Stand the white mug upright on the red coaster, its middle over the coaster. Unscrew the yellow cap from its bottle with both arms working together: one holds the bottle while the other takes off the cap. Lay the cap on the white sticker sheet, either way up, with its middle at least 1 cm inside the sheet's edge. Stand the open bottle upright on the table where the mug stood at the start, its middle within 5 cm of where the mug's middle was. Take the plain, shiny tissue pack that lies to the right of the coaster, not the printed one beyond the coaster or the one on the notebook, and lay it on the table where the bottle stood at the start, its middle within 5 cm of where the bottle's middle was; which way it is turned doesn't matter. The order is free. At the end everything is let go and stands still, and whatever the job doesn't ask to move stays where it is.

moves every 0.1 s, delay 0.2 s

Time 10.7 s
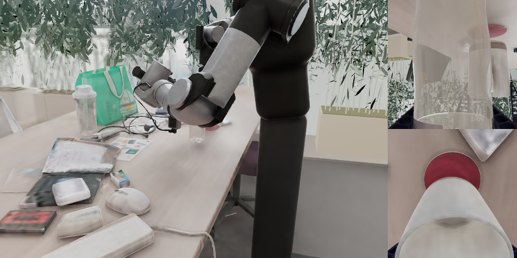C518 R518584595500600500595500469088e574488623 L506578548550553568419500559062e501546442

R504511506e504508500 L503500517
R502510502 L502504513500501501490
R501509500 L501506511
R501508500 L502506509
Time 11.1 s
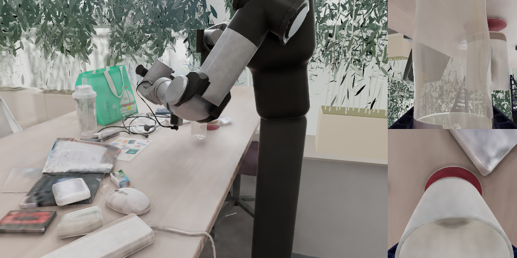C518 R519587599500600500595500469088e576489623 L508578556552553567421501561062e500545450

R502508499 L502505507500501500490
R502507499 L502505507
R501506499 L501503506e494495504
R501507500 L501504504e494495501
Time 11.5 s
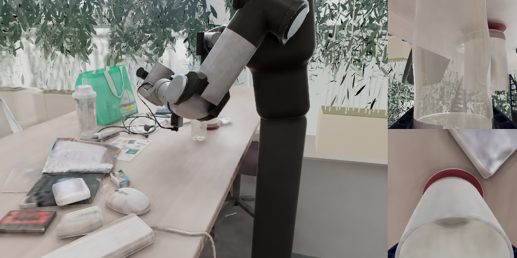C518 R519590599500600500595500469088e576491623 L508581559552554567421501561062e500545453

R501508499 L499507501
R502506499 L500505500
R501503499
R501502499
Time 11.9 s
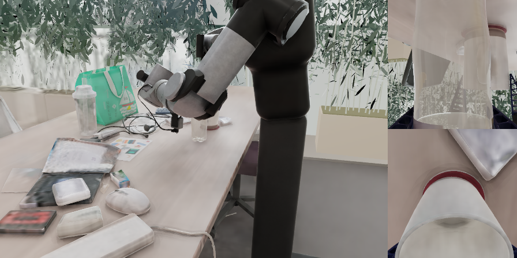C518 R519592599500600501595500469088e576493623 L508583560552553566421501562062e499544453

R501502499
R501502499
R501502499
R501502499
R501501499
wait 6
R501500499500500500516
R501498499500500500516
R501480499500500500514
R501461501
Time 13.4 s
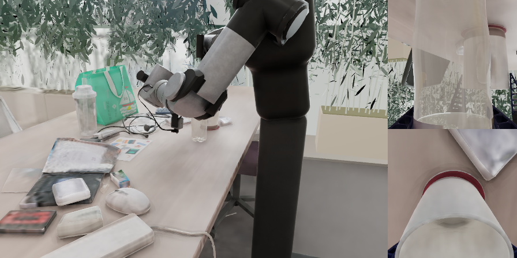C518 R519592599500600500595500469095e576492623 L508583560552553567421500562062e499544454

R494463496
R493474489
R491475476
R487472469
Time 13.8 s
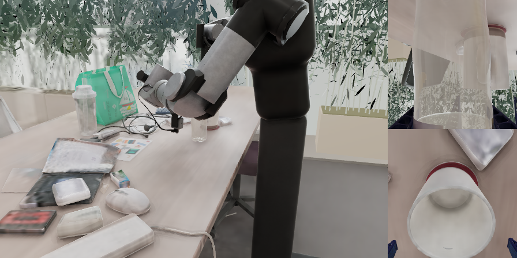C518 R519580597500600500595500468102e576486623 L508583560552553567421500562062e499544454

R485470464
R485470464
R484470464
R485470464
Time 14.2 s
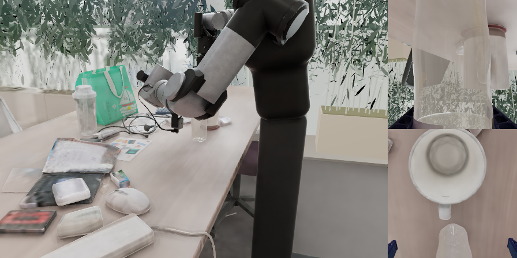C518 R515570584501600500595499467102e569488622 L508583560552553566421500562062e499544454

R485469464
R485469464
R485469465
R485470465
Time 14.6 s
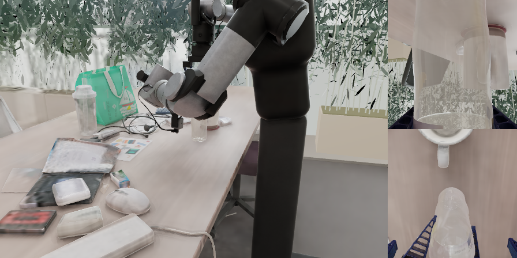C518 R510558568501600500595499468102e555491619 L508583560552553566421500562062e499544454

R491482480
R497494496e496489498
R500499502e503490501
R499499502
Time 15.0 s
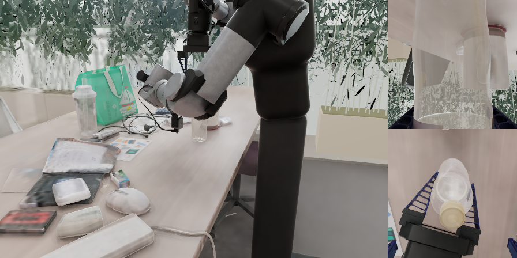C518 R506549557500600500595500469102e541490614 L508583560552553566421500562062e499544454

hold
hold
hold
hold
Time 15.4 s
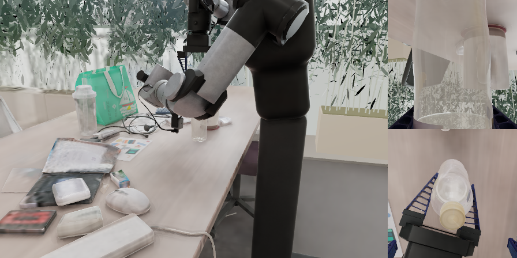C518 R506549557500600500595500468102e542488614 L508583560552553566421500562062e499544454

R501509501500500500460
R501516501500500500460
R502518501500500499463
R501515500500500499482e503496501
R501512498499500500493e502494501
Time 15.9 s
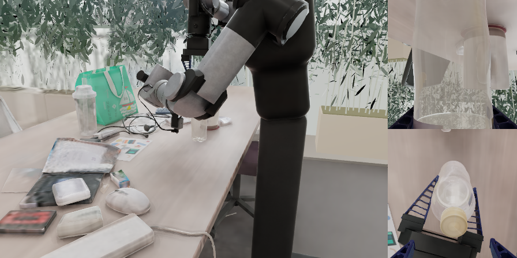C518 R506553558500600501595501468065e542489614 L508583560552553566421500562062e499544454

R501509501
R501508500
R501508500
R500508500
